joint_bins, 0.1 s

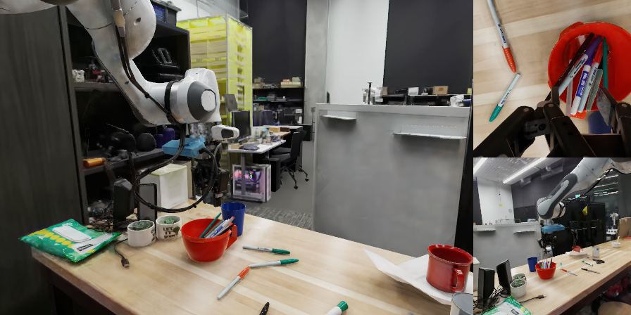R joints -5 7 15 -119 -7 127 27, 565 74 170, 1 -8 -100, 24 97 -7, 43. Camera -43 -406 445, 82 54 -20, 55 -84 -1

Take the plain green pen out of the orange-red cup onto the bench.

129 134 128 135 128 127 128 127
